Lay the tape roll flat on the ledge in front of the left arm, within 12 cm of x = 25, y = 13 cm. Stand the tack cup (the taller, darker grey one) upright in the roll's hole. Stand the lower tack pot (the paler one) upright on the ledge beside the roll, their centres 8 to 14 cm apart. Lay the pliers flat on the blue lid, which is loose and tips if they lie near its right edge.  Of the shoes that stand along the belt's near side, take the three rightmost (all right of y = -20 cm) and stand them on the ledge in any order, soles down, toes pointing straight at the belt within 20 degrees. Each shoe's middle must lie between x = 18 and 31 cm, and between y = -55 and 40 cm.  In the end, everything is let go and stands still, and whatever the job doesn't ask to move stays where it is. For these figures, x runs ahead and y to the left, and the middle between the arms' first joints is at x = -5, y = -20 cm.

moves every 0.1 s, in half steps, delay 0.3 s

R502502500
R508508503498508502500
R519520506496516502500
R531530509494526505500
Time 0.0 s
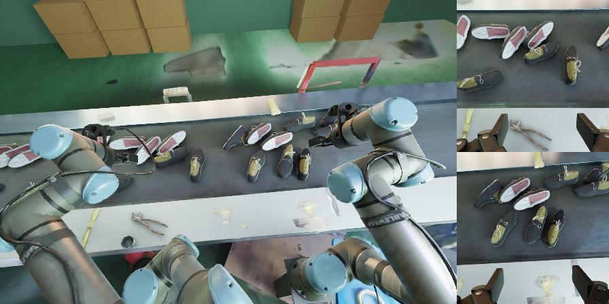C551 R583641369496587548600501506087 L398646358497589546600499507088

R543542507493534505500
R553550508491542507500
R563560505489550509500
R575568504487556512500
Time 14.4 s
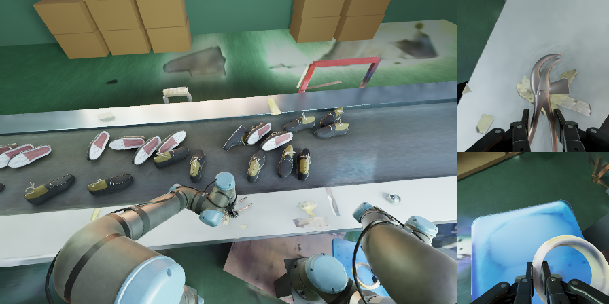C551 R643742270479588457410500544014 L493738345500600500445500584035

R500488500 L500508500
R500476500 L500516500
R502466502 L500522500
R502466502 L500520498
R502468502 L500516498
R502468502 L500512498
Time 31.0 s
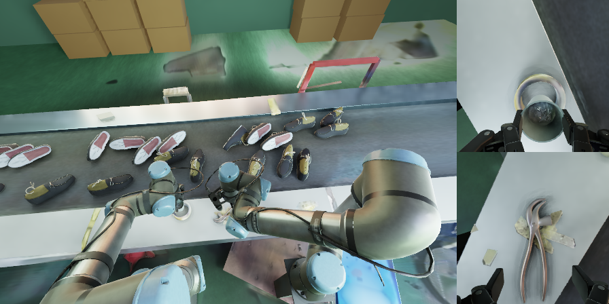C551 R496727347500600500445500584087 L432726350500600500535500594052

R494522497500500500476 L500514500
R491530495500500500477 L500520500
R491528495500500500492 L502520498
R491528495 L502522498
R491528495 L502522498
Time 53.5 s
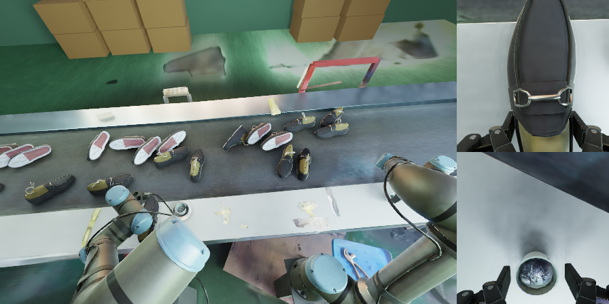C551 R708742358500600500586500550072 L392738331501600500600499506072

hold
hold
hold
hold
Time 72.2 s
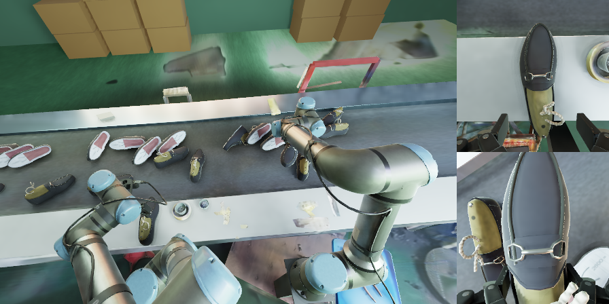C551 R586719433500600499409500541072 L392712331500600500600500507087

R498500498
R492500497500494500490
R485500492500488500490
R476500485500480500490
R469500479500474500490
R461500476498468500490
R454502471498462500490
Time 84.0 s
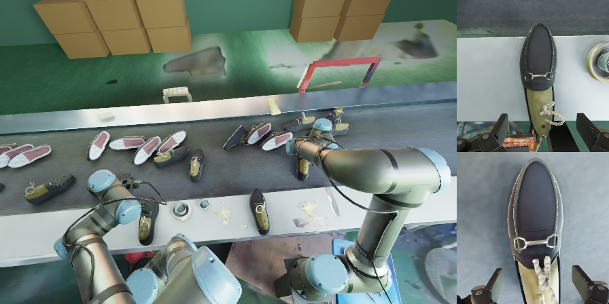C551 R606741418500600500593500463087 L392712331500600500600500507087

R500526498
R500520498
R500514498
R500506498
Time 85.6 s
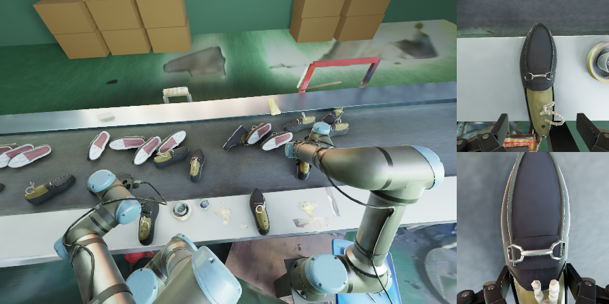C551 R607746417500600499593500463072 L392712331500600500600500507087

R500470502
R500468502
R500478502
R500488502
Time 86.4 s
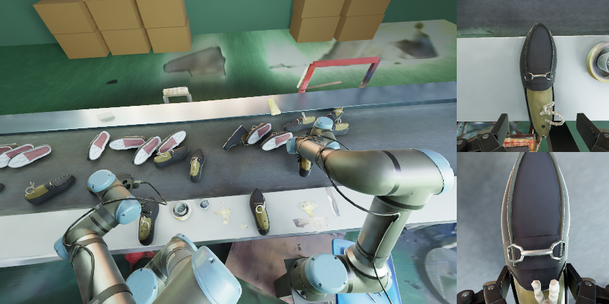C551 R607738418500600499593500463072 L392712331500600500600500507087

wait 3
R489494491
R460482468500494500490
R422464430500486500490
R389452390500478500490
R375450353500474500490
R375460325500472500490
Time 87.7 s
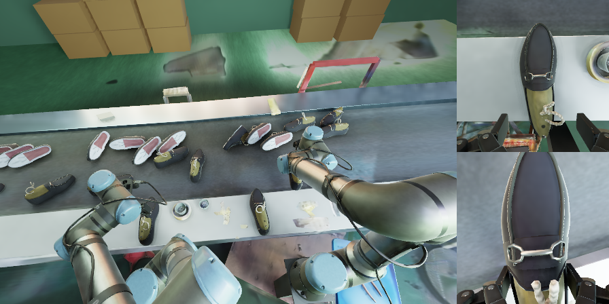C551 R584728392500600500598500479072 L392712331500600500600500507087

R481538353500476500490
R493538388500482500490
R498528432498488500490
R501514470
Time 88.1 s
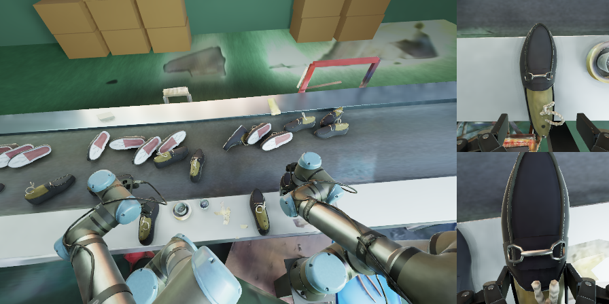C551 R571730354500600500600500500072 L392712331500600500600500507087

R499504492
hold
hold
hold
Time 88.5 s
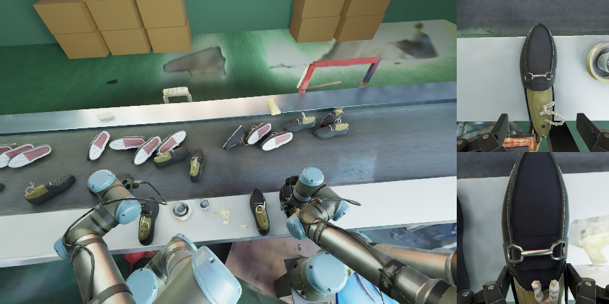C551 R570734343500600500600500507072 L392712331500600500600500507087

hold
R500512498
R500520500
R500522500
R500520500
R500514500
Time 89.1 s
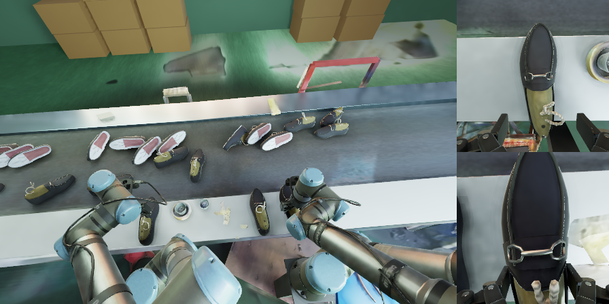C551 R570734342500600499600500507072 L392712331500600500600500507087

R500512500
R500506502
hold
R500500500500500500516
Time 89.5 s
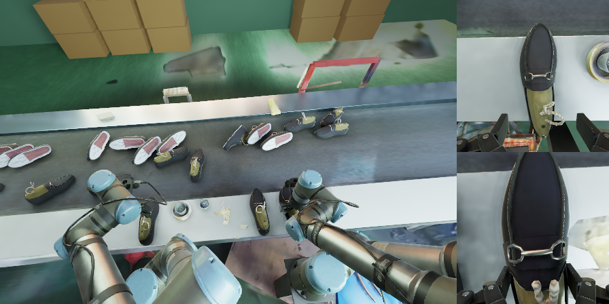C551 R570738342500600499600500507072 L392712331500600500600500507087

R500500500502500500516
R500500500502500500516
R500500500500500500512
hold
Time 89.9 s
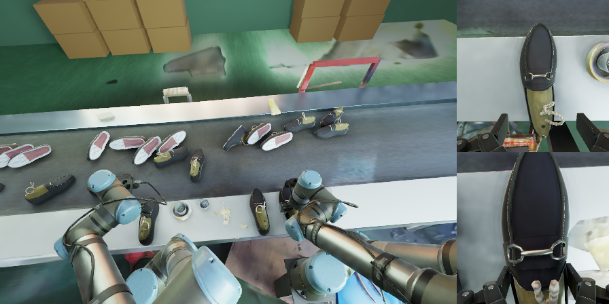C551 R570738342500600499600500507074 L392712331500600500600500507087

hold
hold
hold
hold
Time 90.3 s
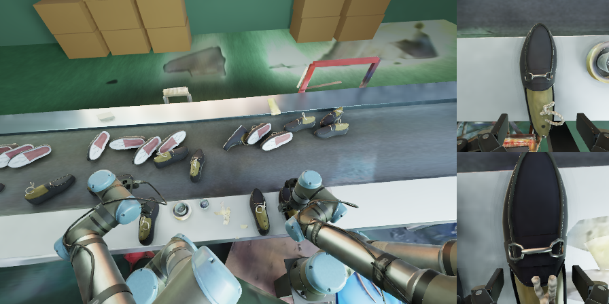C551 R570738342500600499600500507087 L392712331500600500600500507087

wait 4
R500490500
R500478500
R500468502
R500466502
R500466500
R500466500
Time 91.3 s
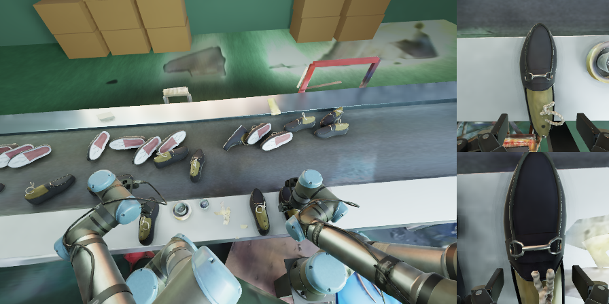C551 R570736342500600499600500507087 L392712331500600500600500507087

R500466500
R500468502
R500468502
R500468502
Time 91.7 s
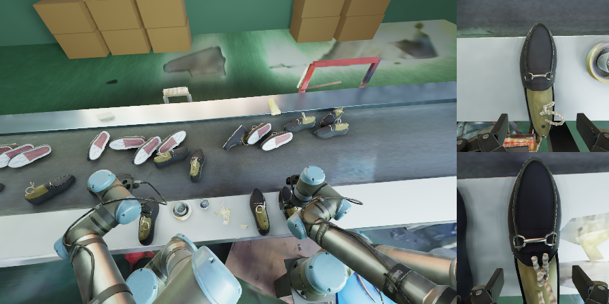C551 R570730342500600499600500507087 L392712331500600500600500507087

R500466500
R500466500
R500466500
R498466502
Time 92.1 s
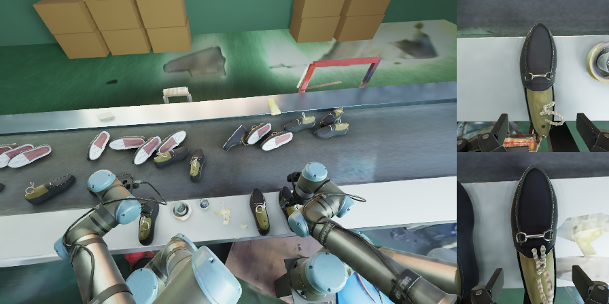C551 R570725342500600499600500507087 L392712331500600500600500507087

R500466502
R500466502
R500468500
R500468500
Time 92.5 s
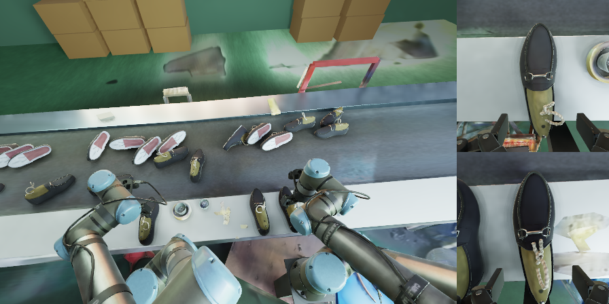C551 R570719342500600499600500507087 L392712331500600500600500507087

R500478500
R500488500
hold
hold
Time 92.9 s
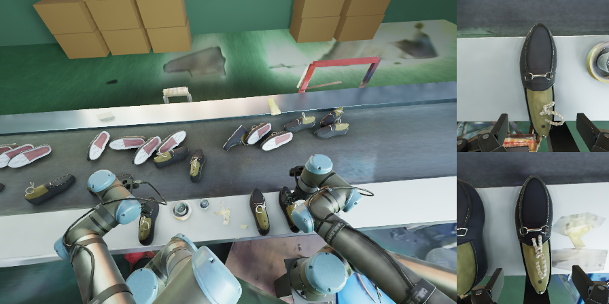C551 R570713342500600499600500507087 L392712331500600500600500507087

hold
hold
hold
hold
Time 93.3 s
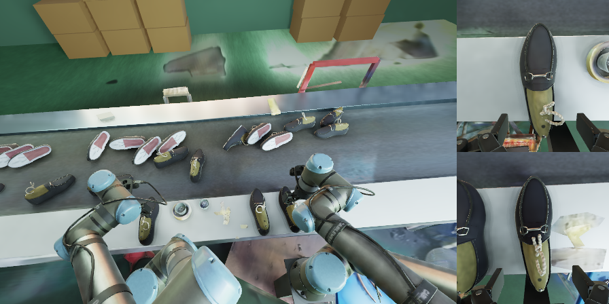C551 R570712342500600499600500507087 L392712331500600500600500507087

hold
hold
hold
hold
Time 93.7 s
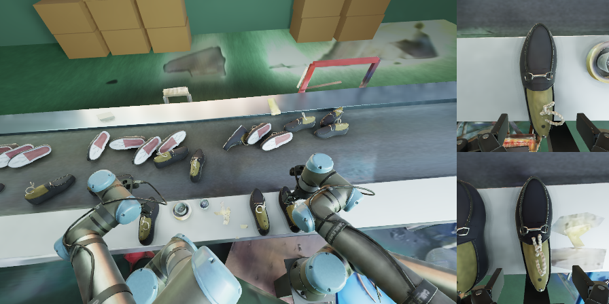C551 R570712342500600499600500507087 L392712331500600500600500507087

hold
hold
hold
hold
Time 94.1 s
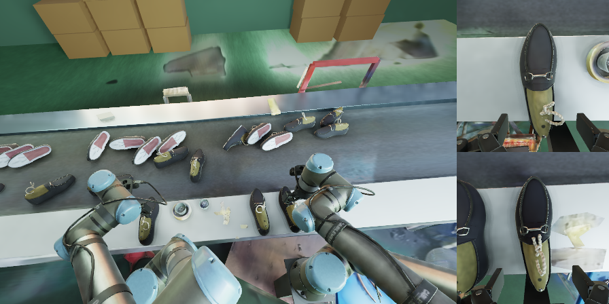C551 R570712342500600499600500507087 L392712331500600500600500507087

done
